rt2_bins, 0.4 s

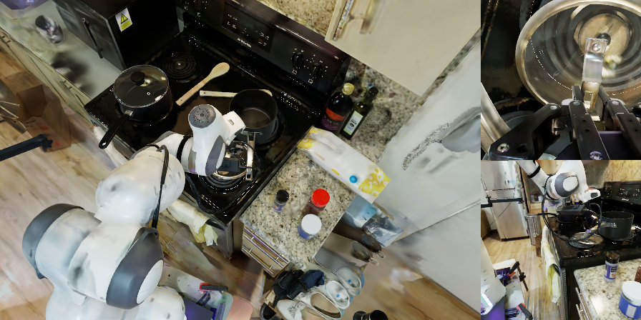R 545 -8 43, 27 -7 -96, -22 97 -14, 19. Camera 76 -239 1007, 42 17 -89, 39 -92 1

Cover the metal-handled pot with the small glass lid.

0 116 150 143 128 128 128 255
